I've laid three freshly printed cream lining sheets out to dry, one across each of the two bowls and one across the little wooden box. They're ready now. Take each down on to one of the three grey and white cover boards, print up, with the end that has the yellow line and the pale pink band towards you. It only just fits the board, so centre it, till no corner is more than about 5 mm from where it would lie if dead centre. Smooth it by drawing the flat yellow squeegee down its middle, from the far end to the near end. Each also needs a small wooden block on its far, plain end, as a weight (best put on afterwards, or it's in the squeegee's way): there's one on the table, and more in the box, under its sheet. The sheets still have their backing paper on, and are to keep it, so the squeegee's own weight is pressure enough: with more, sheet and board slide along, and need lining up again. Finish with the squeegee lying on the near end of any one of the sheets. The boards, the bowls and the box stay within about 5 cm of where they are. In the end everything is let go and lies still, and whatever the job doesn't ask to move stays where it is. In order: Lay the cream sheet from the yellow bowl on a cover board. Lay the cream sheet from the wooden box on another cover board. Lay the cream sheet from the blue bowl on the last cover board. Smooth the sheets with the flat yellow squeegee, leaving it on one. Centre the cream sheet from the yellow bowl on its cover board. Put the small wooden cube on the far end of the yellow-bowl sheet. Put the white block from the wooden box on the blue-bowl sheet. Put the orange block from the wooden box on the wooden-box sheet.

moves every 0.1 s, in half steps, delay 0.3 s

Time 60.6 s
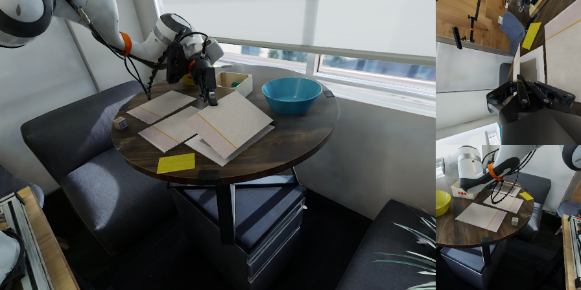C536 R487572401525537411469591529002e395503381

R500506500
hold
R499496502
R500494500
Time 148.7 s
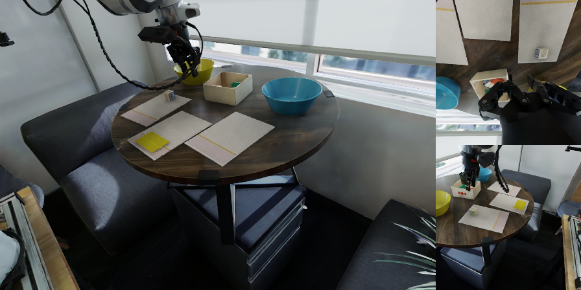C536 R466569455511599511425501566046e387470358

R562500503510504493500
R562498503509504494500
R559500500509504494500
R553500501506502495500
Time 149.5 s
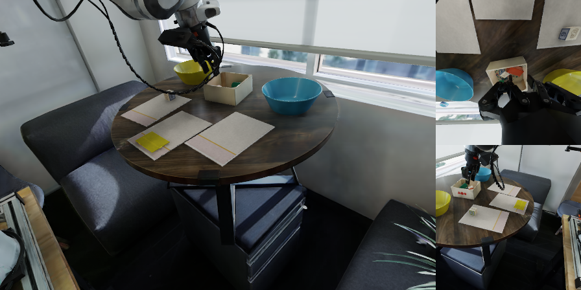C536 R485568453519596519428501569046e393473358

R526498504504500498500
R528498503505500496500
R525500503
R518500503
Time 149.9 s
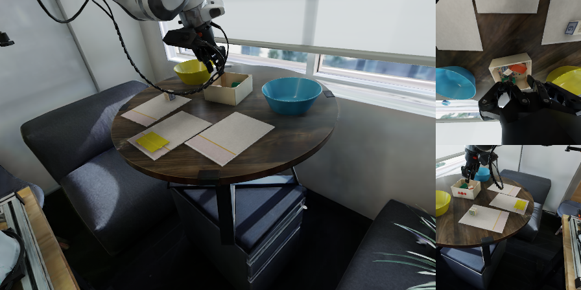C536 R488568453520596520428501570046e394474359

R512500504
R508500506
R507500505
R507500505
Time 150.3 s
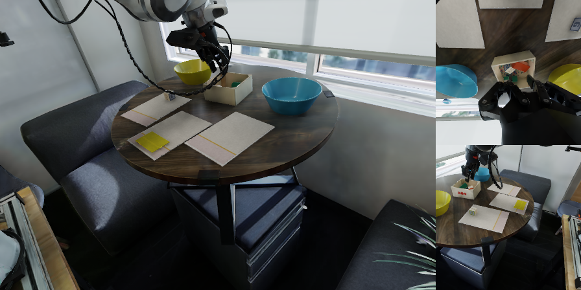C536 R491568453521595521429501570046e395475359

R505500503
R502500504
hold
hold
hold
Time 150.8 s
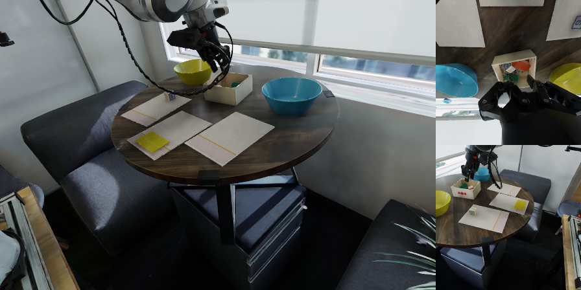C536 R492568453522595521429501570046e395475359

hold
hold
hold
hold
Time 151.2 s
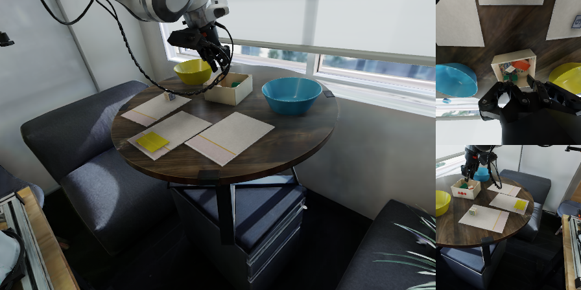C536 R492568454522595522428500570046e395475359

R504502498498512503494
R507504497497522508494
R510508497496536512500
R512510494494546515500
R513510495490552517500
R514510498490554517500
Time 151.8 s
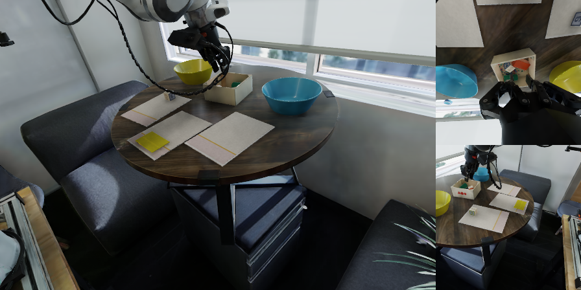C536 R492569454521596521433498574040e396476360

R514510500490556517500
R516510502490556517500
R516510502490556517500
R517510500488556516500
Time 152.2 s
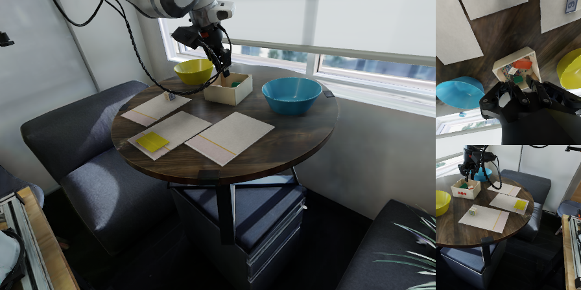C536 R494570453516598514453495588040e398481363

R516510502488556516500
R516512502490554515500
R513522502488544513500
R510528500487532511500
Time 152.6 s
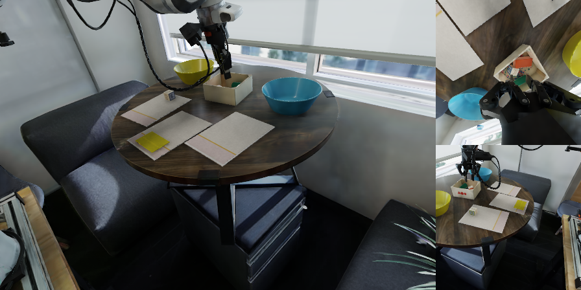C536 R496572452510599508477495597040e402488367

R508532499489524509500
R507528497491518506500
R503522495490514503500
R500516493490510503500
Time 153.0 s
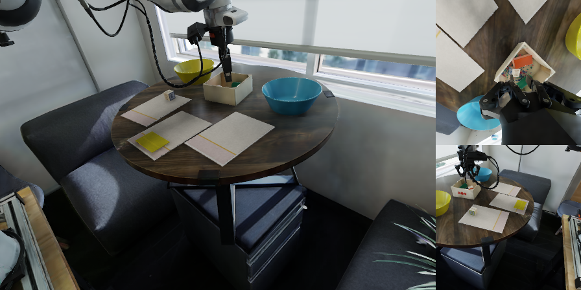C536 R498575453505600504491497600040e405495369

R499512492490508503500
R499512492490508503500
R499510492492508504500
R499506492493508503500
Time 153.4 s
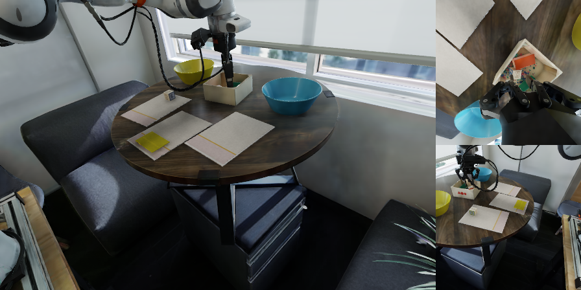C536 R498580453502600501494499600040e408502371

R497500493494508501500
R496496492494508501500
R493494493494508501500
R493494493494508501500
